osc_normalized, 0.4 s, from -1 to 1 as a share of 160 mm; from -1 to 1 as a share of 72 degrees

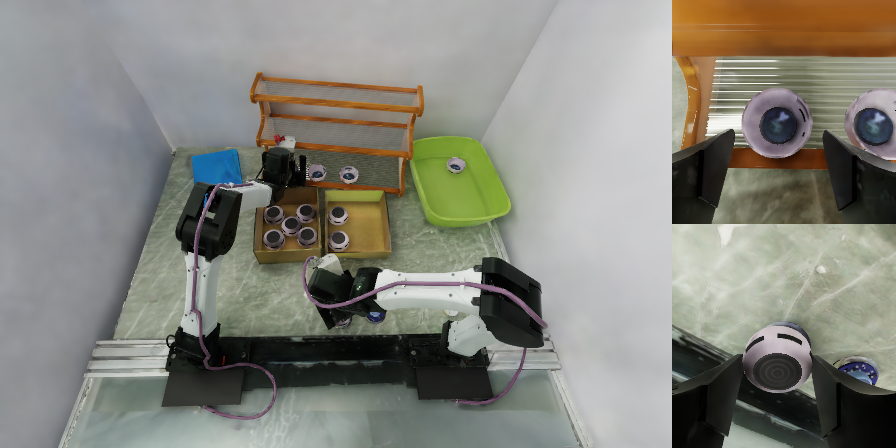R 102 -24 46, 30 23 -93, 53 -84 -4, 64. L 578 139 52, 89 -9 -45, -10 -99 -2, 87. Camera -129 6 854, 53 -3 -85, -2 -100 2

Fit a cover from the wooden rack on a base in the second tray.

[-0.014, -0.041, -0.104, -0.050, 0.016, -0.001, -0.14, 0.021, -0.020, -0.041, 0.004, 0.002, 0.001, -0.99]
